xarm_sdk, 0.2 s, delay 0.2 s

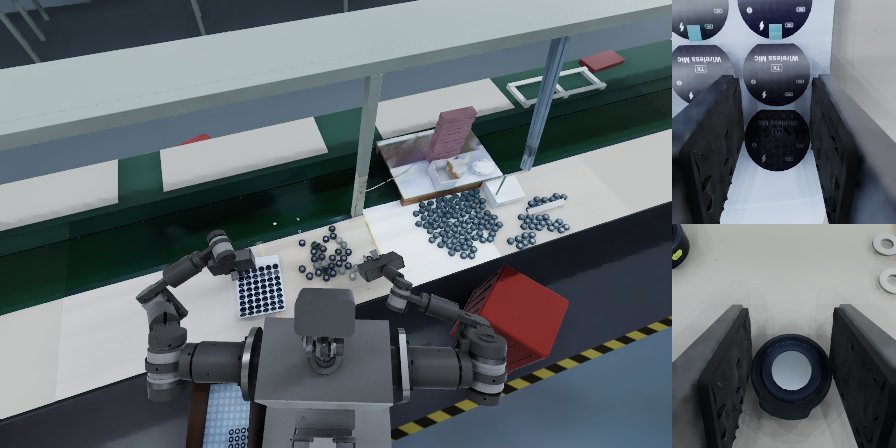R 473 -154 20, 65 29 -71, 42 -91 1, 28. L 378 360 24, -1 -2 -100, -23 97 -1, 23. Camera -134 -15 1278, 52 0 -86, 2 -100 1
right.set_servo_cartesian([473.3, -153.5, 20.2, 179.4, -45.1, 25.1])
right.set_gripper_position(276)
left.set_servo_cartesian([378.3, 359.7, 24.0, -179.3, -0.7, -166.5])
left.set_gripper_position(231)

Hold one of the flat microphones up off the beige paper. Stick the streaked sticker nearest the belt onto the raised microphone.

right.set_servo_cartesian([470.6, -149.8, 40.9, 184.6, -44.7, 21.0])
right.set_gripper_position(217)
left.set_servo_cartesian([371.9, 351.6, 43.4, -176.2, -1.1, -167.5])
left.set_gripper_position(179)
